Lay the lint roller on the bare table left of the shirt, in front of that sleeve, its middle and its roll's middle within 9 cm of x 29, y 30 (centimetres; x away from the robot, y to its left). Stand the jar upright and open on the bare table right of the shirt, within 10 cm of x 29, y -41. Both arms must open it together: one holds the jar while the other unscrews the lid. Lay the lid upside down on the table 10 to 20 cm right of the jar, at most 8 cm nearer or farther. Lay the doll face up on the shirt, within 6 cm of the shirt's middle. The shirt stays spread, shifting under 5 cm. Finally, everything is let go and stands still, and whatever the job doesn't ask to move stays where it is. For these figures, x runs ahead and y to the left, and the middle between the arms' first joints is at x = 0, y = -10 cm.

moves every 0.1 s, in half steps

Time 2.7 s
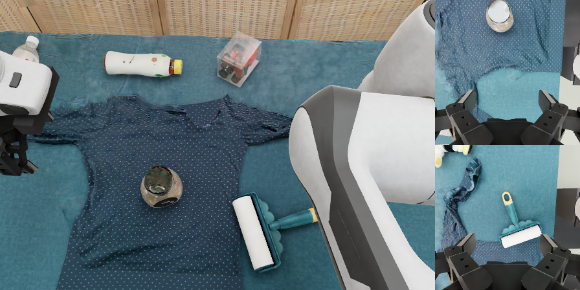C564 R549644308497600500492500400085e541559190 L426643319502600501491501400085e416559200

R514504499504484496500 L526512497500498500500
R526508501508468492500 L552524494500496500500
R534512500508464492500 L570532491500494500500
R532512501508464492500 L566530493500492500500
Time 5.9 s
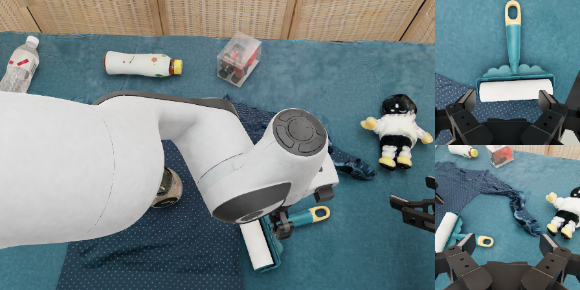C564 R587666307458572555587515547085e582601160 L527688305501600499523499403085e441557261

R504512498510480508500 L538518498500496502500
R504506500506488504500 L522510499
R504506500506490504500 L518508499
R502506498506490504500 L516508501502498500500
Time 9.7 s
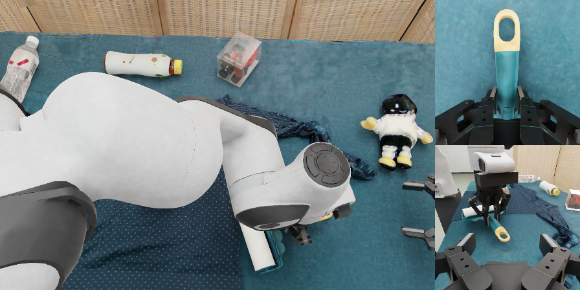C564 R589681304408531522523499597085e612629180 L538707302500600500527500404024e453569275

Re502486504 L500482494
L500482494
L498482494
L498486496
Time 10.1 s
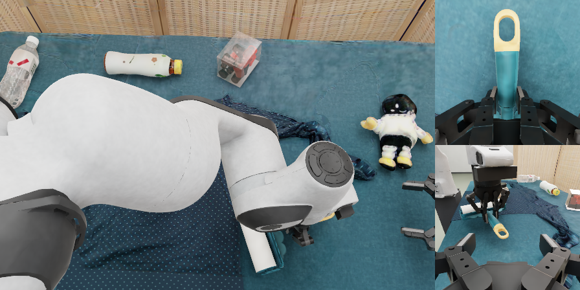C564 R589681304408531522523499597085e612628180 L538704302500600500527500404024e452568273

L498492498
L500496500
hold
hold
hold
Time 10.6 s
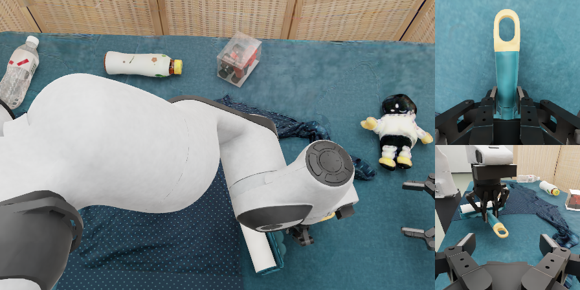C564 R589681304408531522523499597085e612628180 L538703301500600500527500404024e451567272

hold
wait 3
L476462503500496500490
L454426508500492500490
L433404513500492500490
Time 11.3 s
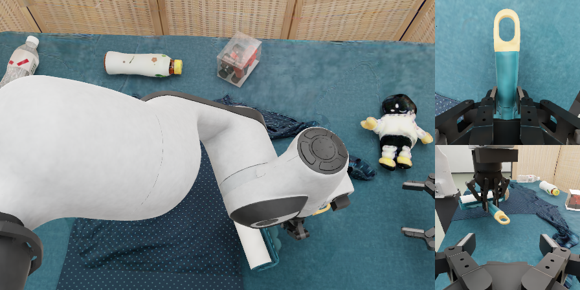C564 R589681304408531522523499597085e612628180 L532693303500600500531500405024e446562266

L434414507500492500490
L440446505498492500490
L440462507500492500490
L442472509500492500490
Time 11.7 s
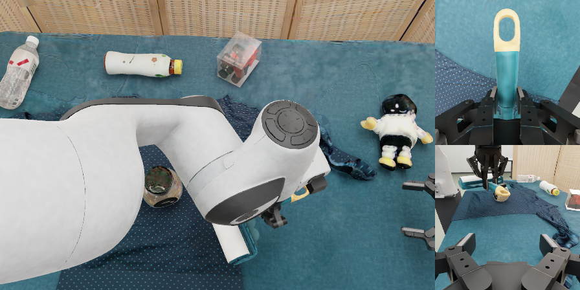C564 R589681304408531522523499597085e612627181 L519682305500600500537500407024e437554251

L438482509500490498490
L434488509500490498490
L432496509500490500490
L432496511502490500490
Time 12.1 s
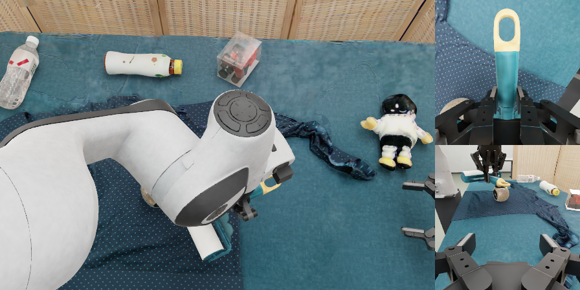C564 R589681304408531522523499597085e612627181 L507679307500600499543499410024e433552241

L434498511500490500490
L432500511500490498490
L432500511500490498490
L432498511502490500490
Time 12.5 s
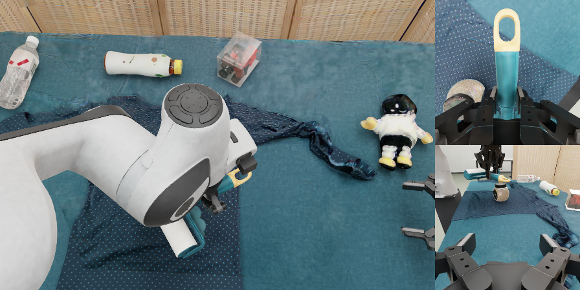C564 R589681304408531522523499597085e612627181 L491679309500600499551499414024e429551233

L434498509502492500490
L434500511500492500490
L432500511500490498490
L432500511500490500490
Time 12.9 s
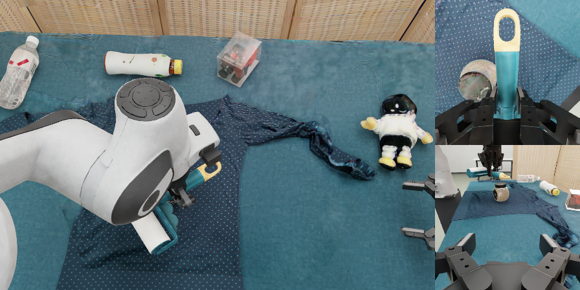C564 R589681304408531522523499597085e612627181 L477679311500600499557499418024e426551227

L434498509502490500490
L432500509502490500490
L432500511500490500490
L432500511500490500490
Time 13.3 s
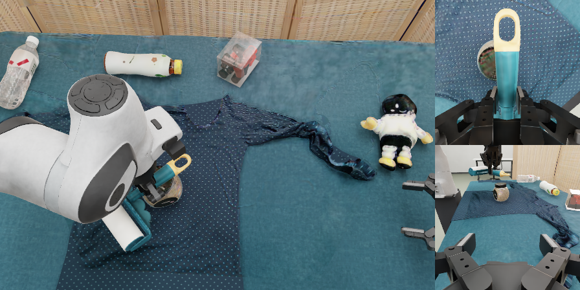C564 R589681304408531522523499597085e612627181 L463679313500600499563499423024e424552222

L435498513500490500490
L430498511502490500490
L430500511502492500490
L430500511500492500490
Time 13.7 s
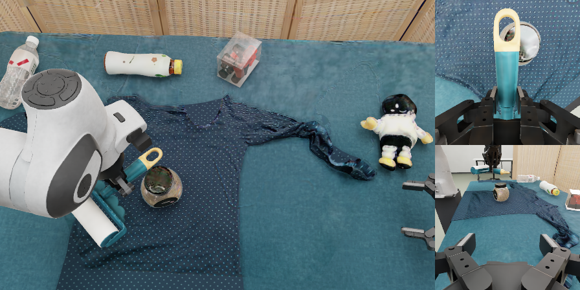C564 R589681304408531522523499597085e612627181 L449679315500600500569499427024e423552219

L432500511500490500490
L430504509500490500490
L432506507502490502490
L432508509502490502490
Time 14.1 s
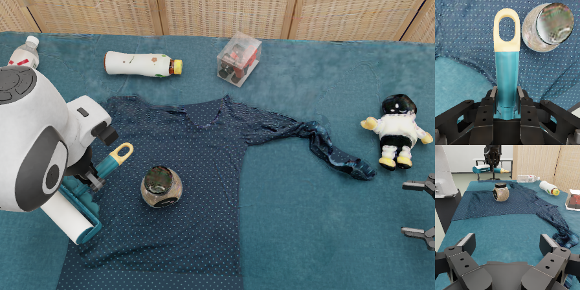C564 R589681304408531522523499597085e612627181 L435680317500600499575499433024e423552219

L432512509502492500490
L432518507500492500490
L434522505500490500490
L436524505500490500490
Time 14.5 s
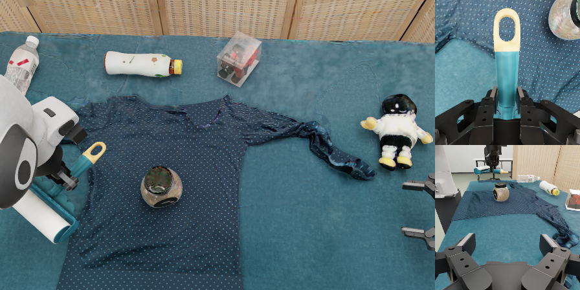C564 R589681304408531522523499597085e612627181 L421684318501600499579499439024e423552223

L436526505502492500490
L436530503500492502490
L436532501500492502490
L438532501500492502490
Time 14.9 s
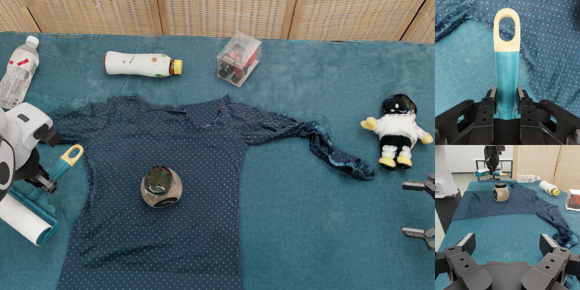C564 R589681304408531522523499597085e612627181 L408689318500600499583499444024e422551230

L438532501502492500490
L440536501502492500490
L440538503500492500490
L440538503500492502490
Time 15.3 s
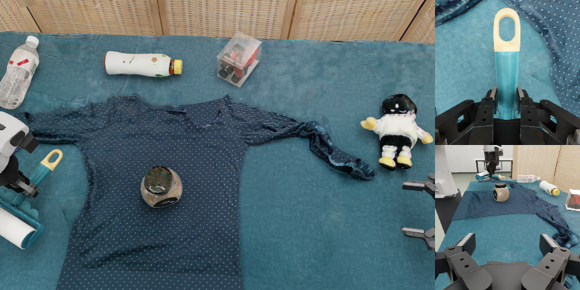C564 R589681304408531522523499597085e612627181 L395697317501600499587499450024e418551241

L458550504
L474562501502498500490
L484568501
L488550505
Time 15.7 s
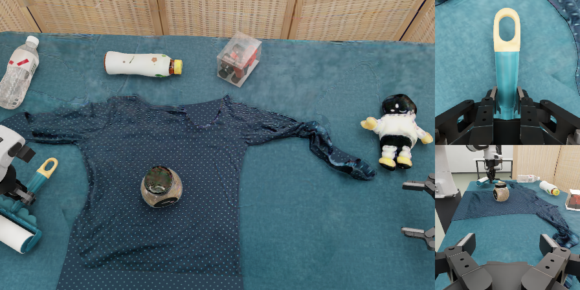C564 R589681304408531522523499597085e612627181 L390709317501600500588499452024e412553256

L496532506
L502518504
L500516502
L498510502500498502529
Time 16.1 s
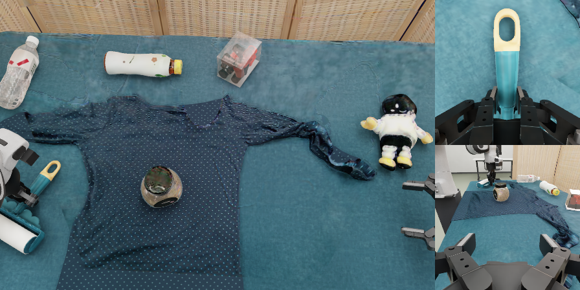C564 R589681304408531522523499597085e612627181 L390713317501600500588499452024e410555261

L498506502500498502529
L500502502500500500529
L500502502500500500520
L500474500500500500512
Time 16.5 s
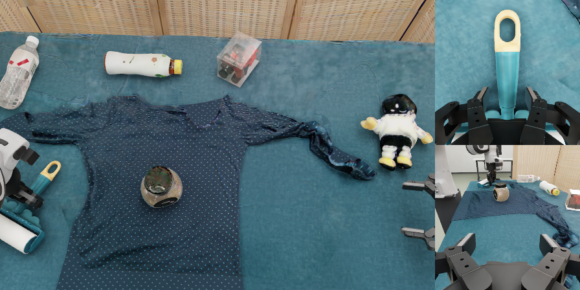C564 R589681304408531522523499597085e612627181 L390712317501600500588500452052e411555260

L500448500
L500410498500500500521
L500396496500500500521
L500394496498500500528
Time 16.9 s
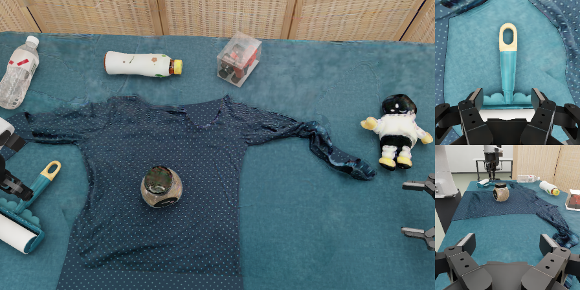C564 R589681304408531522523499597085e612627181 L390694318500600500588500452070e416551241

L500396496498500500519
L500442496498500500511
L502484496
L502514498
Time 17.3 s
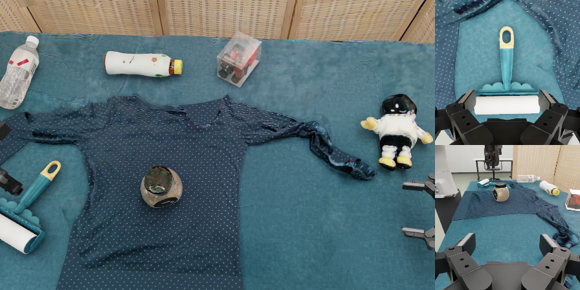C564 R589681304408531522523499597085e612627181 L390684317501600499588499452085e420551228

L500506502
hold
hold
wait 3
L502500502500504500500e500500500
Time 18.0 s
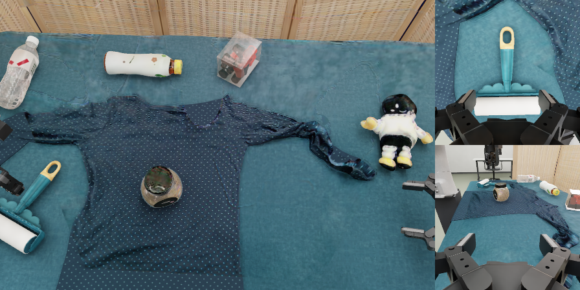C564 R589681304408531522523499597085e612627181 L390684317500600500588499452085e420551228

L512498507500512500500e500500502
L527498515500524500500e498500504
L543496524500536500500e498500506
L555496527500546500500e498500508
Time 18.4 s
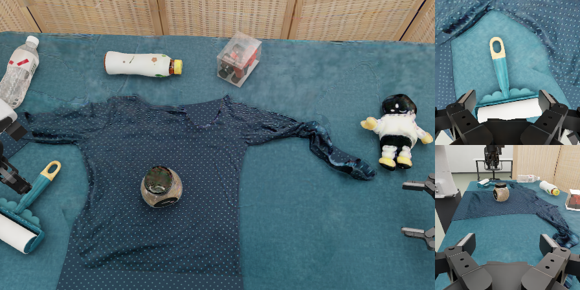C564 R589681304408531522523499597085e612627181 L395684320499600500578500438085e420551228

L567498529500554500500e499498512
L579498530500562498500e499498514
L587496528500568498500e499498516
L593496526498572498500e499498516
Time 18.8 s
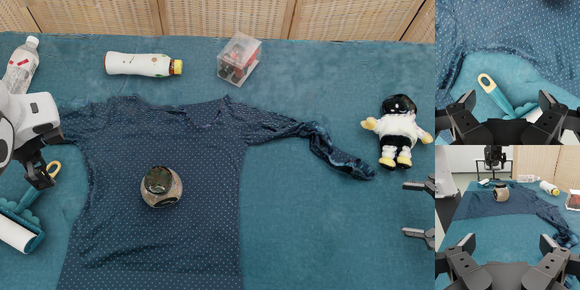C564 R589681304408531522523499597085e612627181 L413683326499600500535501406085e420551231

L601496519498574500500e501500516
L609496515498576498500e503500516
L610496507500576498500e505500512
L608496499498576498500e505500512
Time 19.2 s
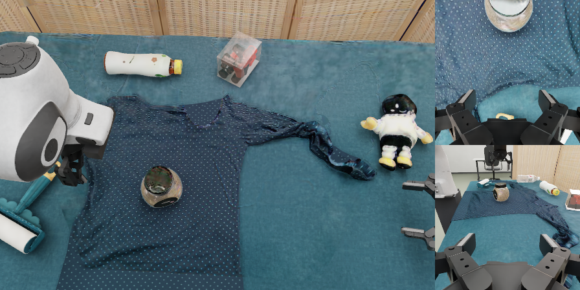C564 R589681304408531522523499597085e612627181 L436681328498600500477500403085e421551233

L606498493498572498500e505500512
L602498489498568498500e507500512
L593498484498564498500e506500510
L583498480498558498500e504500506
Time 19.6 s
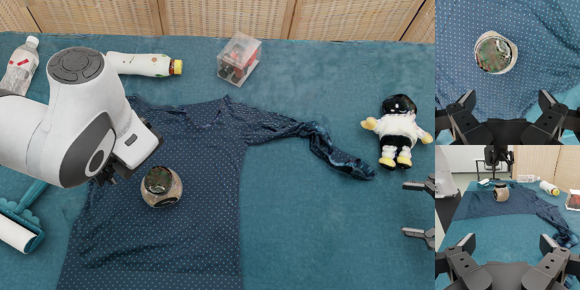C564 R589681304408531522523499597085e612627181 L457681324499600500432499426085e422551234

L571498481498550498500e504500506
L557500483500538498500e504500506
L541500486498528498500e504500504
L526500493498516498500e502500504
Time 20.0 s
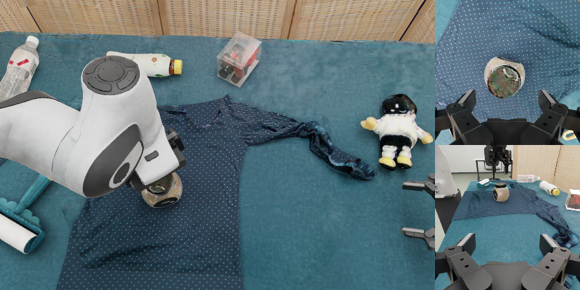C564 R589681304408531522523499597085e612627181 L468680321499600500416499446085e423551234

L510502500498506498500e500500506
hold
hold
hold
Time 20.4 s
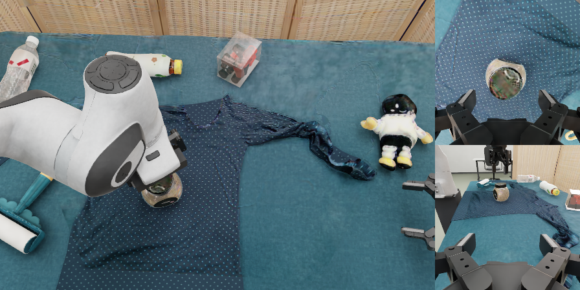C564 R589681304408531522523499597085e612627181 L468680321499600500415499447085e423551235

hold
hold
hold
hold
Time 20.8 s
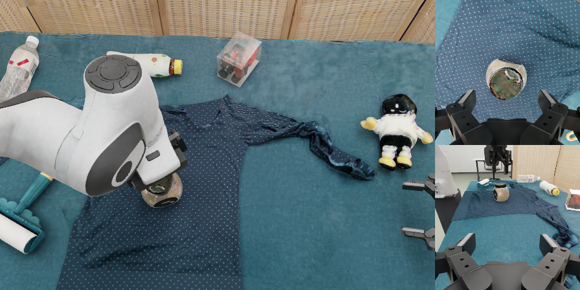C564 R589681304408531522523499597085e612627181 L468680321500600499415499448085e423551236

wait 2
L498522504
L498544506
L496558506
L496554506
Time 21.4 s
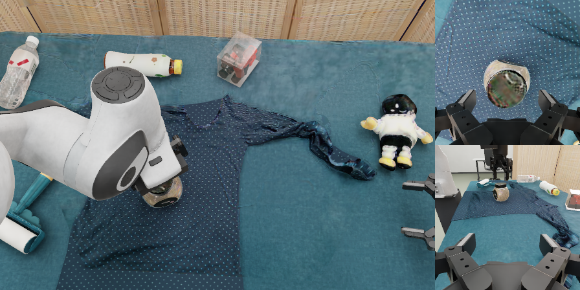C564 R589681304408531522523499597085e612627181 L468689322500600499415500448085e426551243

L498538504
L498532502
L498518500
L498510500
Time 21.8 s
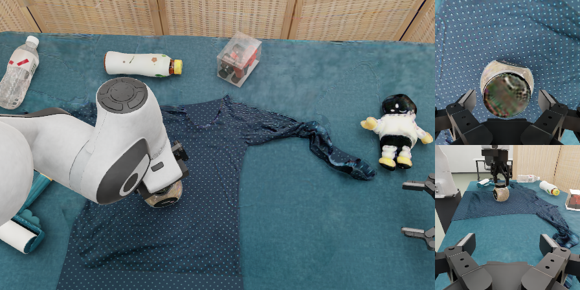C564 R589681304408531522523499597085e612627181 L468695322500600499415500448085e428552249

L500502500502500500460
L500500500502500500460
L498500498500500502460
L498500498500500502460
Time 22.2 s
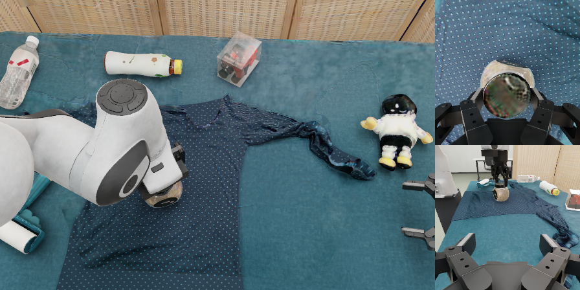C564 R589681304408531522523499597085e612627181 L468695322500600500415500448062e428552249

L500500500500500502460
L498500500500500500460
L498470500500500500460
L500440500500500500460
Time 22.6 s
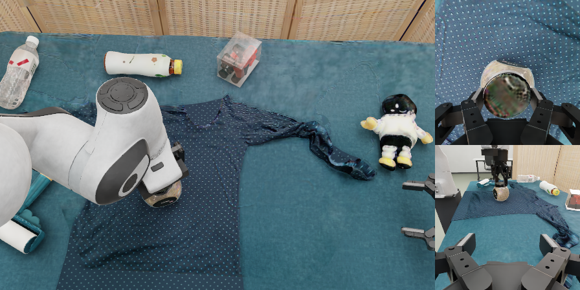C564 R589681304408531522523499597085e612627181 L468692322500600500415500448061e427552248

L502446500
L502480496
L502510496
L502504502
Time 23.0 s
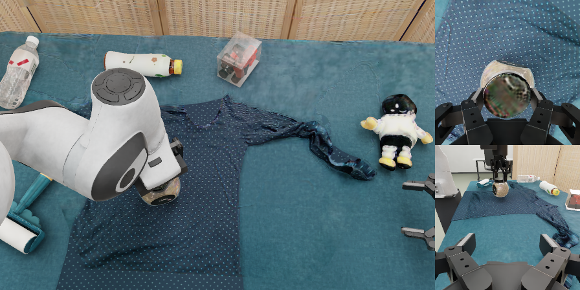C564 R589681304408531522523499597085e612627181 L468688322499600499415499448061e425551242

L502494504
L500496500
hold
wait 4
R494506500 L518482497500502500490
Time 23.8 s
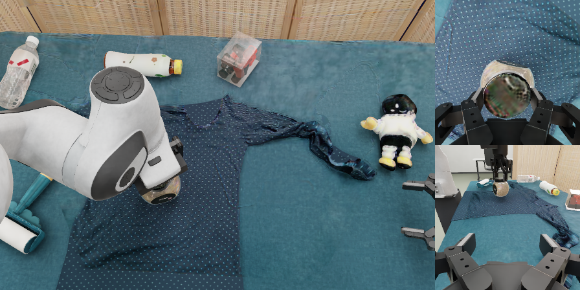C564 R589681304408531522523499597085e612627181 L468687322500600500415500448061e425551242

R488510501 L534464496500506500490
R484514503 L556470491500508500490
R486514503 L564492489500510500490
R488514503 L568510489500510500490
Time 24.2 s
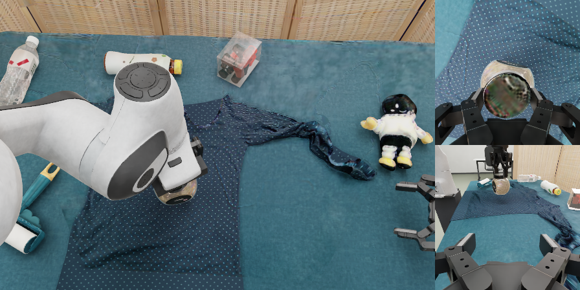C564 R586684304407531522523499597085e612628181 L479683319500600500411500454061e426551240

R486514503 L568506495500510500490
R486514503 L566498497500510500490
R486514505 L566500493500510502490
R486514505 L568502491500510502490
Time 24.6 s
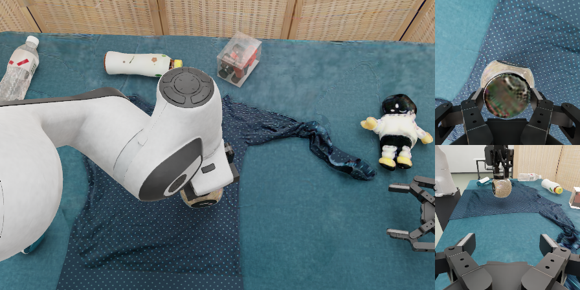C564 R583686304407531522523499597085e612628181 L493683317500600500408500462061e430552245

R486514505 L568504491500510502490
R486514503 L566502493500510500490
R486512503 L566502495500510500490
R486512503 L568502493500512500490
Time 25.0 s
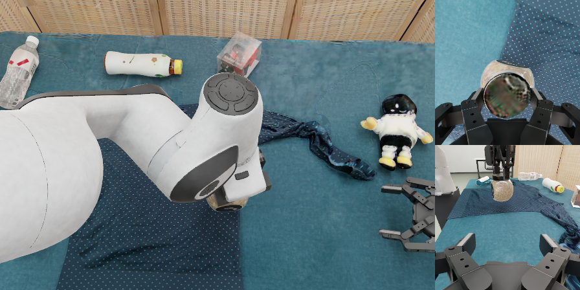C564 R581689305407531522523499597085e612629181 L507683315500600500405500470061e434553250

R486514505 L568502493500512502490
R486514505 L568502493500510502490
R486514505 L568502493500510502490
R484512503 L568502493500510500490
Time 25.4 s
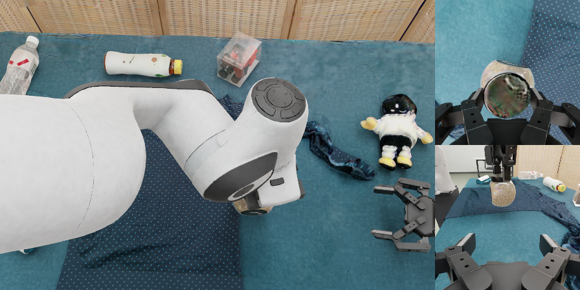C564 R578691305407531522523499597085e612630181 L521683313500600500402500478061e440556256

R486512503 L568502493500510500490
R486512505 L568502493500510500490
R486514505 L568502493500510502490
R486514505 L568502493500510502490
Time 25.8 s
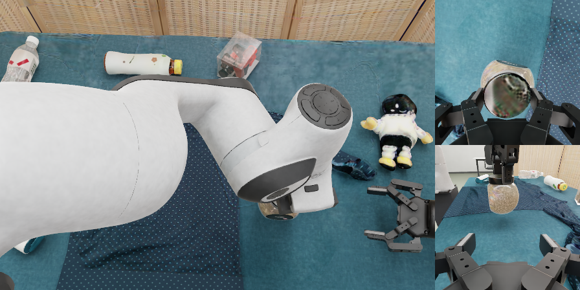C564 R575694305407531522523499597085e612631181 L535683311500600500401500486061e446559262

R486514503 L568500493500510500490
R486512503 L568504493500510500490
R484512505 L568506493500510502490
R490508504 L542506498
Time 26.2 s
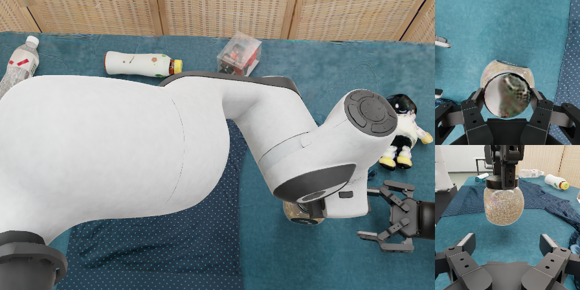C564 R572696306407531522523499597085e613632181 L548684309500600500400500494061e452564267

R492508504 L530518501500504500490
R494508502 L520530501
R490508502 L530536497500504498490
R492506504 L520520499
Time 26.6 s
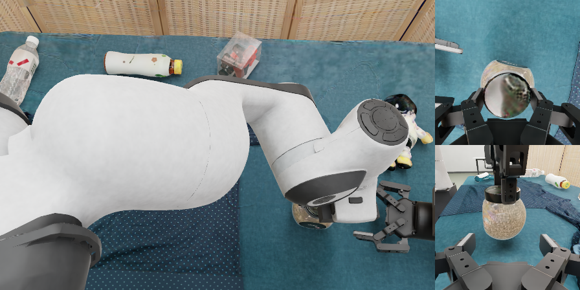C564 R571697306407531522523499597085e613633182 L553689308500600499400500497061e456568270

R496504504 L506514504
R496504502 L500516506
R496504502 L502524500
R494504502 L506522500
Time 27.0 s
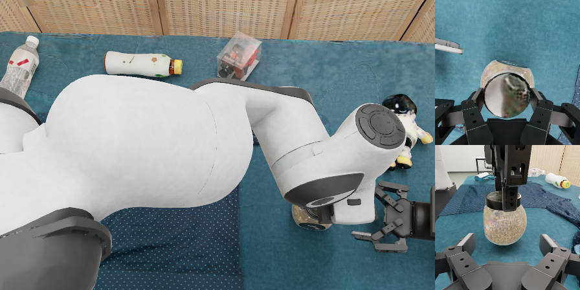C564 R571698306407531522523499597085e613633182 L553692308500600499400500497061e457569271

R496504504 L504516502
R496504502 L504516502
R496504502 L504518502
R496504502 L504516502
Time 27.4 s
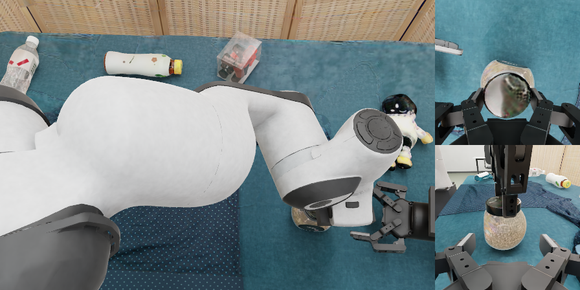C564 R570698306407531522523499597085e613633182 L553695308500600499400500497061e459570272

R496502504 L504510502
R498502504 L504504502
R498500502 L504502502
L502502502
L502504502
hold
